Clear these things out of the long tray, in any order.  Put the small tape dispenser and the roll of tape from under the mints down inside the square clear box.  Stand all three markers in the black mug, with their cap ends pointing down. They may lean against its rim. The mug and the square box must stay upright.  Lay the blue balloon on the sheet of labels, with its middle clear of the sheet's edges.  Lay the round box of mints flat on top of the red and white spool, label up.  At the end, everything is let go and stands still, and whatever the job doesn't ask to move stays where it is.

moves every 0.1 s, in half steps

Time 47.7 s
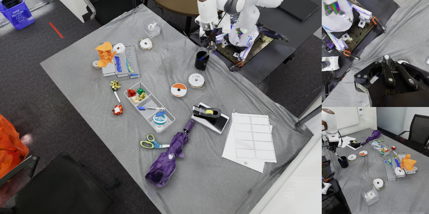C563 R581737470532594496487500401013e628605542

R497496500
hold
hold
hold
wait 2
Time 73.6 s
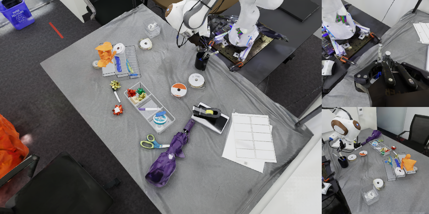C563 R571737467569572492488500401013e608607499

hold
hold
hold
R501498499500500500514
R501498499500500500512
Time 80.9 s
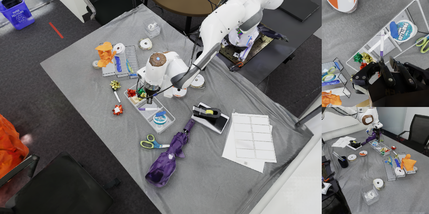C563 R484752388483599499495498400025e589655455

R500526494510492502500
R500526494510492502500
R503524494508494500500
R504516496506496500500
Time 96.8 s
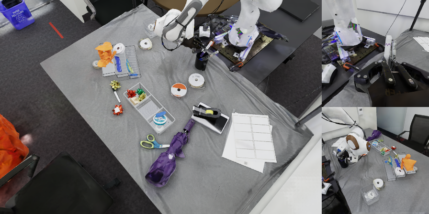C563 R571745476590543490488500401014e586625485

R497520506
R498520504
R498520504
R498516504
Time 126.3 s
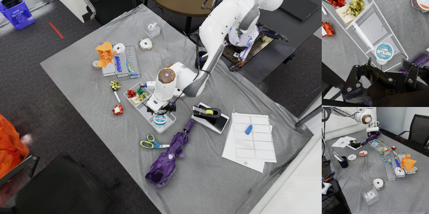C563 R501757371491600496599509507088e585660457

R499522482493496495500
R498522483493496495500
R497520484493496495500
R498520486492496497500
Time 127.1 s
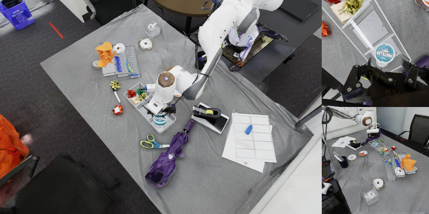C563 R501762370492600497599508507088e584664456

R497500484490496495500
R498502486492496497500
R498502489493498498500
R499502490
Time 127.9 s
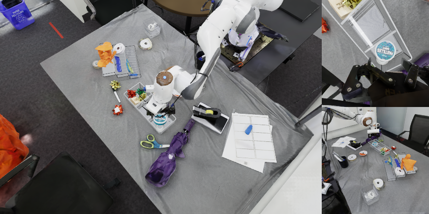C563 R500762368493600493599507508088e583665457

hold
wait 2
R500524500501500499500
R499544499
R497542497
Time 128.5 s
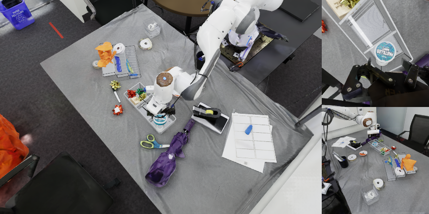C563 R501765369494600493599507508088e583666456

R495546494500500497500
R493542493
R493532493
R495528494
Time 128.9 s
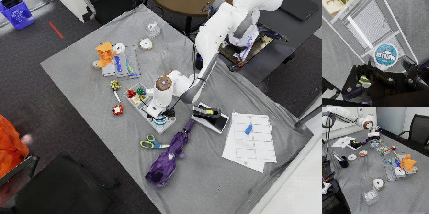C563 R500771368495600494599506508088e582672456

R495522494
R495520494
R495516494
R497514497
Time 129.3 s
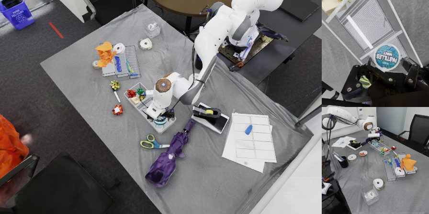C563 R500774368495600494599506508088e581675456

R499514499
R500516500
R500514500
R499510499
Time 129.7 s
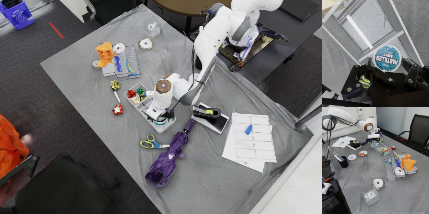C563 R500776368495600494599506508088e581676456

R499504499
hold
hold
hold
R499500499500498500460
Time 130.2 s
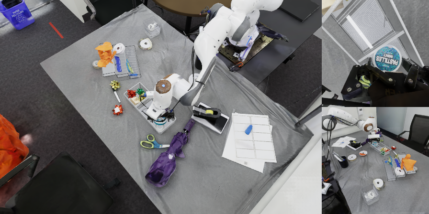C563 R500777368495600493599506508087e581677456

R499500499500498500460
R501502499500498500460
R501502499500500500460
R500502500500500500460
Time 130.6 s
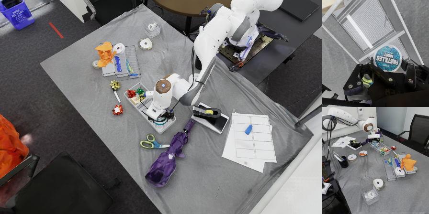C563 R500777368495600493599506509077e581676456

R500502500500500500460
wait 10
R501478501
R501456501
R504418504
R505384509
R522384536509500498490
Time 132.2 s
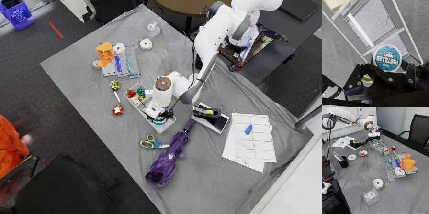C563 R499772367493599491599507509077e581674456

R542400570517500495490
R556422592523500495490
R565446611529500496490
R569462624530500497490
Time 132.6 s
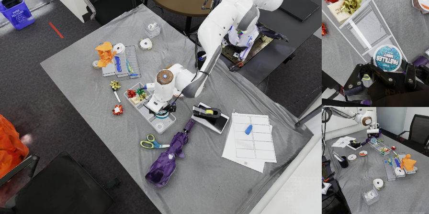C563 R503761373496600497599505510077e584660458

R570468631530502497490
R556470609523502498490
R556470609524504500490
R555470612523504501490
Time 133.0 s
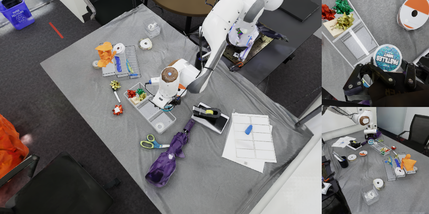C563 R510760384498600507599501512077e588650459

R559472619525504501490
R550470600521506502490
R552470602521506502490
R554470607521506502490
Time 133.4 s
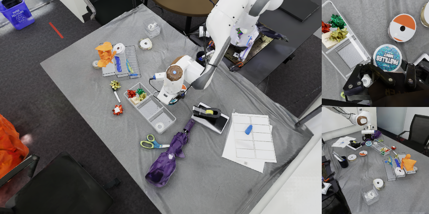C563 R516761395499599516599499513077e591643461

R558472617524506503490
R549470599520508504490
R550476600520508504490
R553484603521508502490
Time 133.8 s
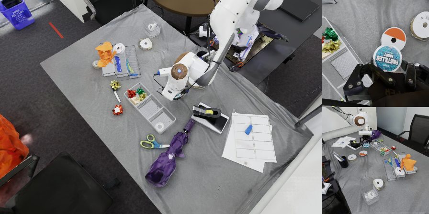C563 R521761404499597523599498513077e594638462

R555492612522506504490
R550510600520506504490
R541520581515506505490
R530522562511506506490
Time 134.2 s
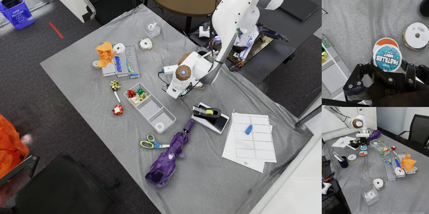C563 R527765414501595531599495513077e596635463

R516520548508506506490
R508518536505506506490
R501516528504506507490
R497512524504506507490
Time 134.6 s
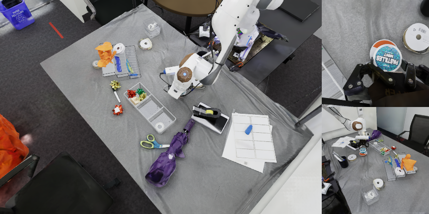C563 R530771418501594533599494513077e596636462

R499510523504506507490
R498500521502506509490
R496500520502506509490
R496500520504506507490
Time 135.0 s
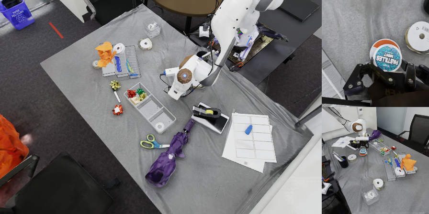C563 R529774418501594533599495513077e596638461

R498502521504506507490
R498500521504506507490
R498496518503506506490
R498494518503506506490
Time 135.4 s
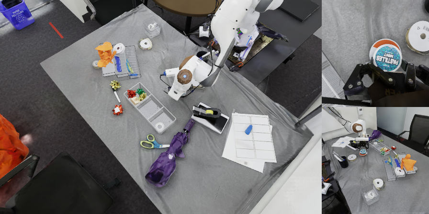C563 R530775418501594533599495513077e595638461

R498494518503506506490
R498494518503506506490
R498494518503506506490
R498494518503506506490
R499494517503504506490
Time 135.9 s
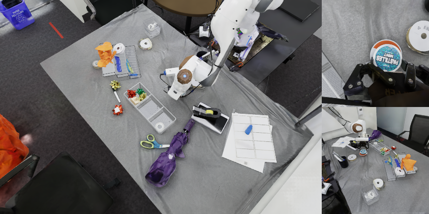C563 R529775419500594533599497510077e596638461

R502494514
R504492510
R505492506
R506492503
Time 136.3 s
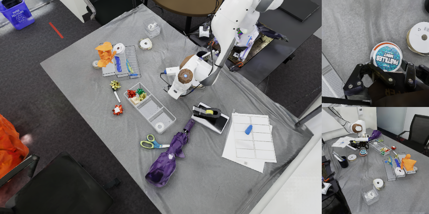C563 R529775420499594534600498510077e596638461

R504492502
R503492497
R502492496
R499494496
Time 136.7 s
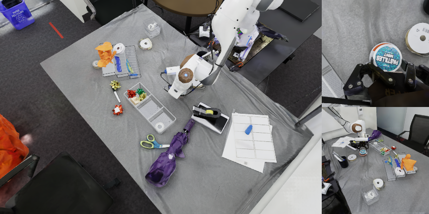C563 R529774421499594534600498510077e596637461

R500496497
hold
hold
hold
hold
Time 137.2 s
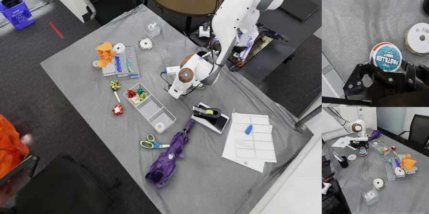C563 R529774420499594534600498510077e597637461

R500502500501500499514
R500502500501500499512
R500502500501500499512
R500502500501500499505
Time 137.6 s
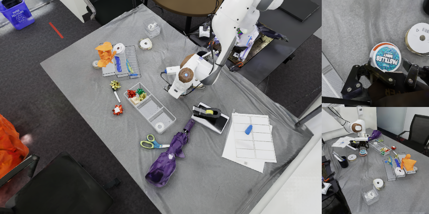C563 R529774420499594534600498510088e597637461

hold
hold
hold
hold
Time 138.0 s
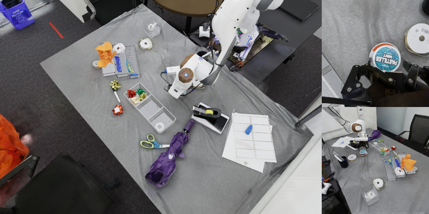C563 R530774421499594534600498510088e597637461

hold
R497502497
R497502497
R497502497
R497502497
R499504499
hold
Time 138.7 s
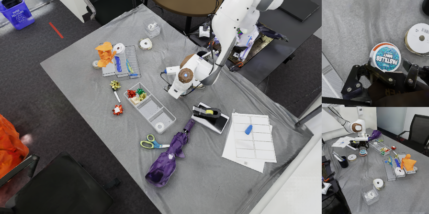C563 R529774420499594535600498510088e596637461

hold
hold
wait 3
R500468500
R500438500
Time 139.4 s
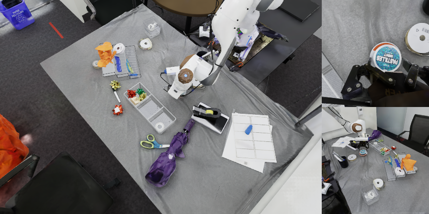C563 R529773420499594535600497510088e596637461

R488422481490508504460
R481414464480518508460
R473432449471526510460
R470454438465534512460
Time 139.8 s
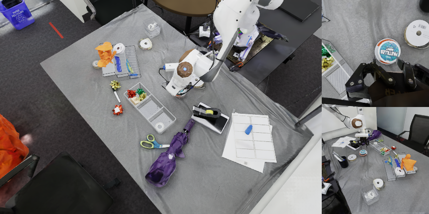C563 R525763414497596527600502503060e597633464

R467474430461536514463
R465484426461538514473
R465488423461538514483
R464486422460540515493
